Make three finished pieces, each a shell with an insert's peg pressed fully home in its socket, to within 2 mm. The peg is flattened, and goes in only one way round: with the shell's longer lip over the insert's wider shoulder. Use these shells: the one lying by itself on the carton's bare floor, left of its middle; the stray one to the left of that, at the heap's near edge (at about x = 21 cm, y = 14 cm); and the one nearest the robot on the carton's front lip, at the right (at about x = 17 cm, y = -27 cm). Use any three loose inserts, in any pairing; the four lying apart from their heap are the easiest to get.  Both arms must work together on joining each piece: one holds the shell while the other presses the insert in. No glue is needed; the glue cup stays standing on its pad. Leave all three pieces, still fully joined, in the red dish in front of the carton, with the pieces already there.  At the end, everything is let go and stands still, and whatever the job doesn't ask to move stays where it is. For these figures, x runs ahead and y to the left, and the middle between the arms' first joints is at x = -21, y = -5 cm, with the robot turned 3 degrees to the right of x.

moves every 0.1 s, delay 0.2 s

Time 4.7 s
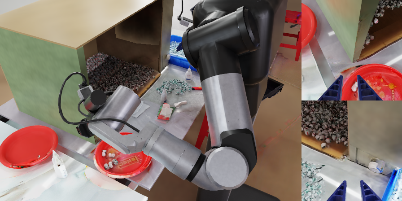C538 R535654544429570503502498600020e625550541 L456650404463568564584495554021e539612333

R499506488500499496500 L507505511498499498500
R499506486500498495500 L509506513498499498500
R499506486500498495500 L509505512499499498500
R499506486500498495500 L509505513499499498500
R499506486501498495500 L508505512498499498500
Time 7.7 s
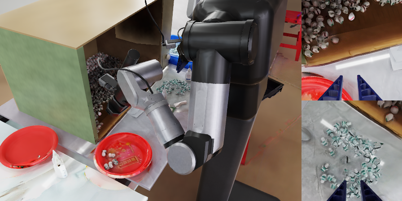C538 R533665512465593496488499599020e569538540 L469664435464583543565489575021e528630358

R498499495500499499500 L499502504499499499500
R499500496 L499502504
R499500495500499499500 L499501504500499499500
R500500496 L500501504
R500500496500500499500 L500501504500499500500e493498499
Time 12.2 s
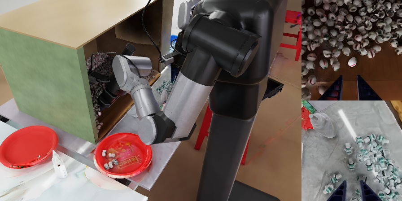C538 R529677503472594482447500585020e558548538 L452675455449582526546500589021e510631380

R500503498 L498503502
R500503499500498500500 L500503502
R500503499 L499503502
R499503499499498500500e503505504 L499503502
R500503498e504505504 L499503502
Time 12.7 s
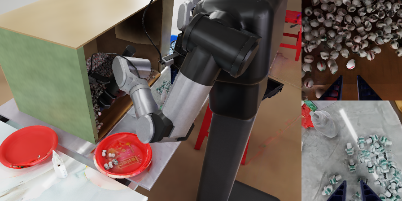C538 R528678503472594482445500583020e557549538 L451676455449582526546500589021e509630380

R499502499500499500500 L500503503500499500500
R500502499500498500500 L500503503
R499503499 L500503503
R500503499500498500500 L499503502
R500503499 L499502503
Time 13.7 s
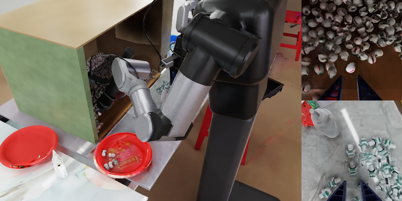C538 R528680503473594480441500581020e557551539 L450679456449582525545500590021e509630380

hold
hold
hold
hold
hold
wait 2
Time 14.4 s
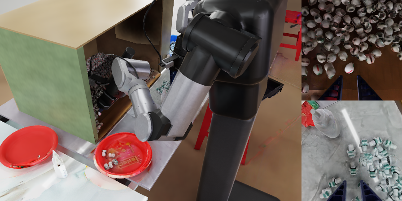C538 R528680503473594480441500581020e557552539 L450679456449582526545500589021e508630380

R499502500 L499502500
R499505499 L498505501
R499506499 L498506501500499500500
R499505500 L499505501
R498504501 L499504502
R498503501e504506504 L499503501
R499503500e505507504 L499503501
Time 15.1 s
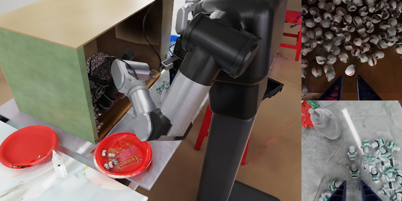C538 R528683502473594480441500580020e556554539 L449681457449582525544500590021e508630381

R499503500 L499503502
R499504501 L499503502
R499504501 L499503502
R499503500 L499503501
R499503500 L499503501
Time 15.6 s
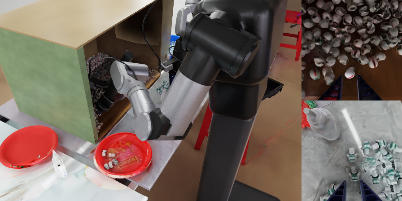C538 R527685502473594480441500580020e557557540 L448683457449582525544500590021e508630381

R498503501 L499503501
R499502501 L500501501e496498500
R499502501 L500501502e495498500
R499503500e504506503 L499502501
R499504500e504506503 L499504501
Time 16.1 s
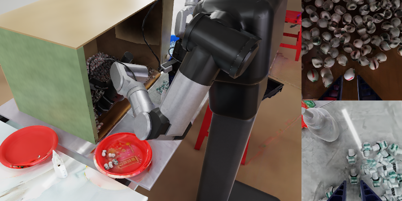C538 R527686502473594480441500580020e557558540 L448684457449582525544500590021e508629381

R499502501 L499503500
R499501502
R499501501 L499501500
R500501500500501501480 L499501500500499500480
R500501500500501501480 L500501500500499500480
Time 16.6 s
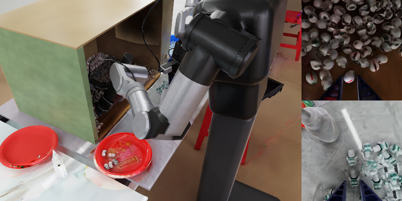C538 R527687501473594480441500580020e558560541 L447685458449582526544500590021e507629381

R501500501500501500487 L500500501500500500488
R500500501500500500487 L500500500500500500488
R500500501500500500487 L500500500500500500488
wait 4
R501495501 L503495499
R501491502500499501490 L506490497501501499490
R502489501 L507487497502502499490
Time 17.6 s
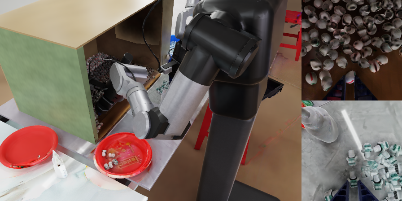C538 R527687502472594480441500581014e559560541 L448684458449582525544500590013e507629381

R503490500 L505487495501502499490
R502493499 L504491497
R501493499499497501490 L505492497501502499490
R501492499499496503490 L510492496502504498490
R500491500499496503490 L510490495503505498490
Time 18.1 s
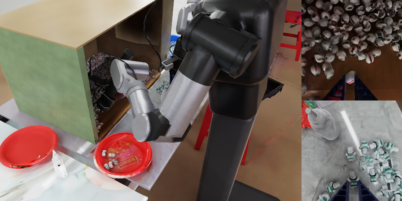C538 R527682502471593479439499579014e561556542 L451679457452583529547497588013e507629377

R501491498499497503490 L510490495503505497490
R500490499500496503490 L510490495502504497490
R501490498499496503490 L510490495502504498490
R500494499 L506494497502503499490
R500495498500498501490 L506496497502503499490
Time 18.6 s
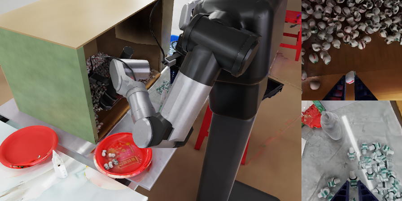C538 R527677502467591476434496575014e566553544 L457674455459584536553490584013e507628372

R498493497500496503490 L511495497503505498490
R498491497499496504490 L513493496503506497490
R499491497499496503490 L512493496503505497490
R499491496499495503490 L511493496503505497490
R498494498500497502490 L508496497502504498490
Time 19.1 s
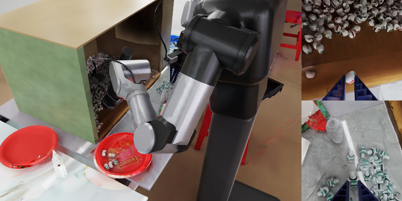C538 R527674502465590473430494571014e570551545 L462672453466583543559483579013e508627366

R498495497500497502490 L508495497502504499490
R497493496499496504490 L512495498503506498490
R497491495499495504490 L513494497503506498490
R498492495499495504490 L513494497503506497490
R497493495499496503490 L511495498503506497490
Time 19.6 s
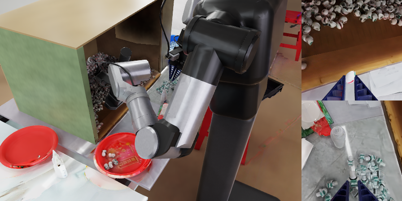C538 R525670501462587470426490566014e573550546 L468669452474582550565477572013e510625361

R497494495499496503490 L510496498503506498490e505499492
R496492494500495504490 L513495499503506498490e506499492
R495492494500495505490 L514495500504506497490
R495492494500495505490 L513494499504507498490
R497494495499496503490 L509496498502505498490
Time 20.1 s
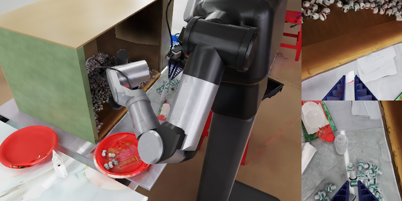C538 R523667499458585467421484559014e576549546 L475667452484580558572469562013e511624356

R497495494499496503490 L510496499502506498490
R495494494500495504490 L512496500503507498490
R495494493500495504490 L513496500503507498490
R496493492499495504490 L514496500503507498490
R497495494499496503490 L509496500502505499490
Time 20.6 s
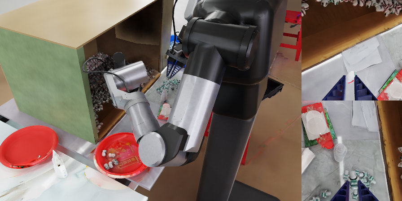C538 R521664496456582463418479553014e578549547 L481664452495577563577463551013e511622352

R497496494500496503490 L509497500502505498490
R496495493500495504490 L512496501503507498490
R495494492500495504490 L513496500503507498490
R496494492500495504490 L513496500502507498490
R497496493499496503490 L509497500502505498490
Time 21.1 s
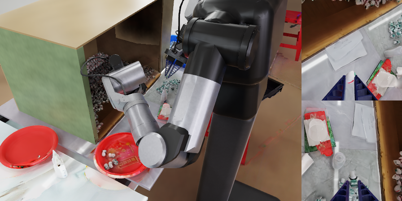C538 R519661494454579460415474546014e580550548 L488662453506574567581457540013e511620351

R497496493499496503490 L509498502502506499490
R495496493500496504490 L511497502502507499490
R495495492500495504490 L513496503502507498490
R496496491500495504490 L513496503502507498490
R496496492500496503490 L511498502501506498490
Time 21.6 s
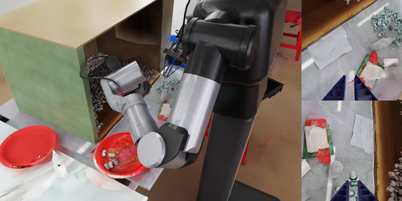C538 R517659491452576456414468539014e581551548 L494660454516570569584453528013e510620350

R496497493500496503490 L511498502501506498490
R495496491501495503490 L512497504502507499490
R496497490501496503490 L513496505502507499490
R495496490501495504490 L513496505502507498490
R496497489500495504490 L513496505502507498490
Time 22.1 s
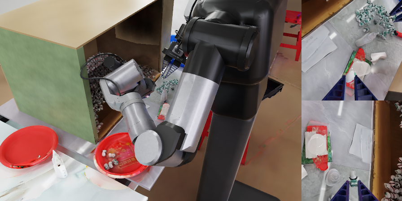C538 R515657487451574453413462532014e580552548 L500658456526568569585450517013e508620352

R497497489500496503490 L512497506501507498490
R497498490500496503490 L512497508501506499490
R497498490500496503490 L510497508501505499490
R498499491500497502490 L510498507501505499490
R498499492500498502490 L508498506501505499490
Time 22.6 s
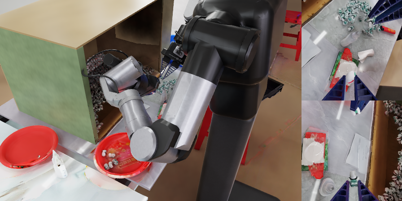C538 R513656482451571450413457525014e578554548 L506656459535565567585447506013e506620355

R498499492500498502490 L508498505501504499490
R499499493500497501490 L507498505501503499490
R499499493 L507498505501503499490
R498499495500498501490 L505499504500503499490
R499499496 L504500504
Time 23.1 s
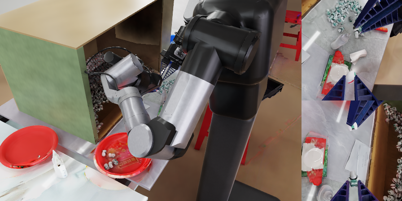C538 R513656479451570448413455521014e577555548 L510655462540563566584446500013e505621359

R499499495 L503500505500502500490
R500499494500499501490 L502500504
R500499494 L501500504
R500499495 L501501504501501500490
R500499496 L501501504
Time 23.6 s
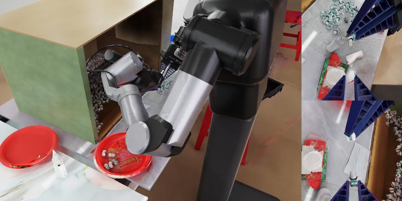C538 R512656478451570448414454520014e576556548 L511655464542563565584446498013e503622361

R500499496 L502500503
R499499496500499501490 L502499504500501500490
R499499495 L501500504
R500499496 L501500504500502500490
R500499496 L502501503
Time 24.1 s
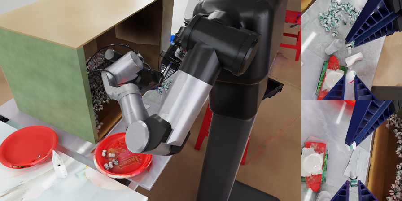C538 R512656477451570448414453519014e575556548 L512655466543562565584446496013e503622363

R500499496 L502500503
R499499495 L502501503
R499499495 L501501504500501499490
R499499496500499501490 L501500503
R499499497
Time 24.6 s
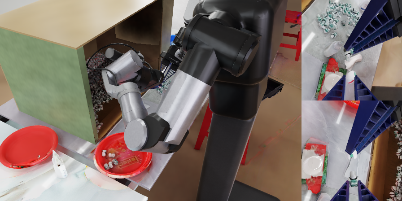C538 R512656475451570448414453519014e574556547 L512655467545562564583445495013e502622364

R500499498
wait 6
R500500499
R500499498500501501490
R500499497
R501500497
hold
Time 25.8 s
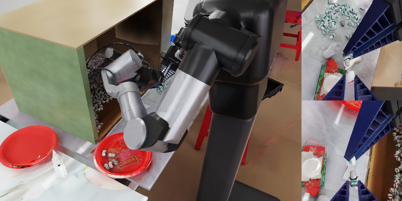C538 R512655474450569448414452519014e574557547 L513655468545562564583445494013e502623365

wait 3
R500499499
R501498498501499500490
R500499497
R500500497
R500500497
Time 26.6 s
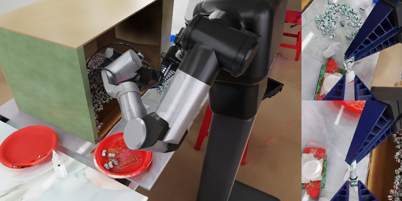C538 R512655473450569448414451518014e573557547 L513655468545562564583445494013e502623365

R500499497
hold
R500500498
R500500497
R500499497
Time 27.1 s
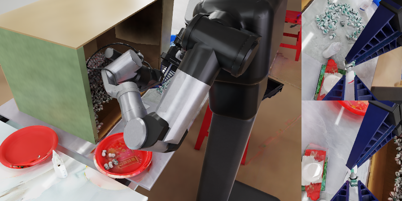C538 R512655472450569448414451517014e572557547 L513655468545562564583445494013e502623365

R500499497
R499499497
R500499496
R500499496
R500499497
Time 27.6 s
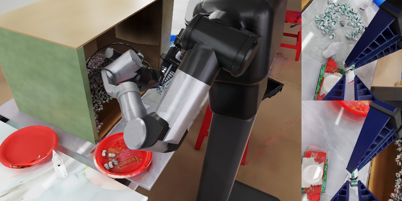C538 R512655470450569448414451518013e570557546 L513655468546562564583445494013e502623365

R500499496
R500499497
R500499497
R500499497
R500499497
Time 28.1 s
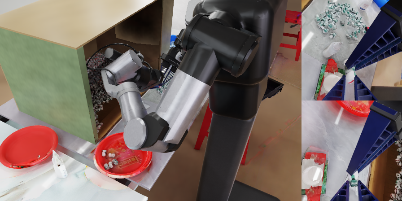C538 R512655470450570448414452518013e569557546 L513655467546562564583445494013e502623365

R500498498
R500498498
R500499498
R500499498
R500499498
R500499498
R500499498
R500499498
R500499498
R500499498500499500514
R500499499500499500514 L500500500
R500499499500499500511
R499500503 L501501498
R501499507500502499500 L500501492499500501490
R503498511499503498500 L498501487
R505497511498503498500 L496501484499499502490
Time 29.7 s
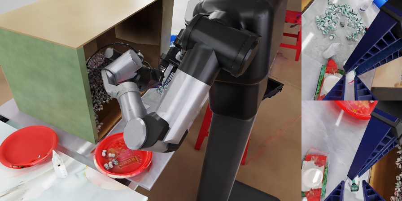C538 R512654470450569448414452518026e570557546 L513655467545562564583445494013e502622364

R505497511498503498500 L497501484
R504499508499503497500 L495503485498498502490
R503500506499504496500 L493505487498497502490
R502500505498504496500 L492505487498497503490
R503500506498504497500 L492506486498497503490
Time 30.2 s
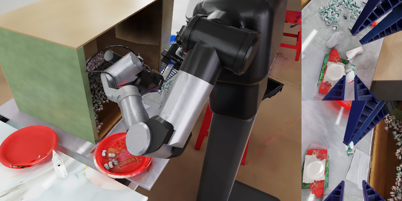C538 R514653474450570449413456524026e575554547 L511655460542564564585447497013e504621358

R502500507498504497500 L491505487498497503490
R503500506498504496500 L491506487498497503490
R502500506499504497500 L491505487499497503490
R501501504499503498500 L495504490499498502490
R502501503499503498494 L494504491498498503490
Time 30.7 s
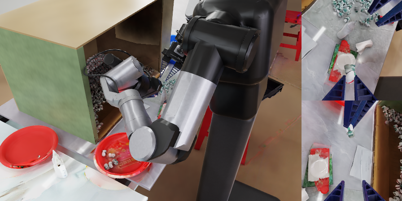C538 R515652476451571449413462531026e576552547 L507658454536568564587451503013e506619352

R502502504499504497494 L492505489498498504490
R502502505499504497500 L490505487498497504490
R502501505499504497500 L490506487498496503490
R502502505499504497500 L490505488498496503490
R503502504499504497500 L491506487498497504490
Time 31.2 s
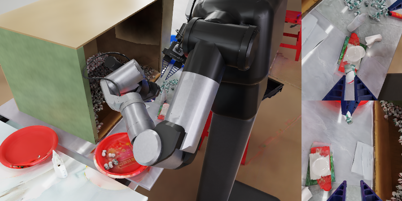C538 R515653478451572451414466537020e577552547 L504660449529571564589456508013e509617348

R503502504499504497500 L491505487498497504490
R502501504499504497500 L491505487498497503490
R502502505499504497500 L490505487498497504490
R502502505499504497500 L490505487498497504490
R502502504499505496500 L491505487498496504490
